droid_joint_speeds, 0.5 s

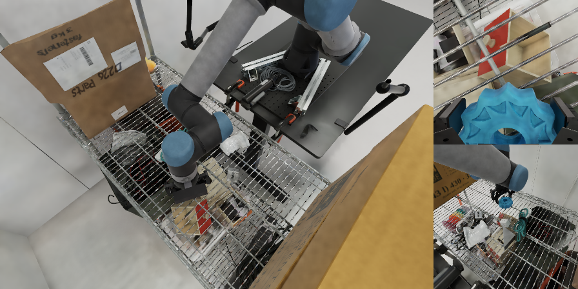R joints -188 -40 81 -130 -90 -68, 734 38 25, 0 0 -100, 87 -50 0, 72. Camera 887 294 781, -40 -35 -85, -66 75 0

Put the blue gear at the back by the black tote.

[0.00, 0.00, 0.01, -0.01, -0.01, 0.00, 0.00]
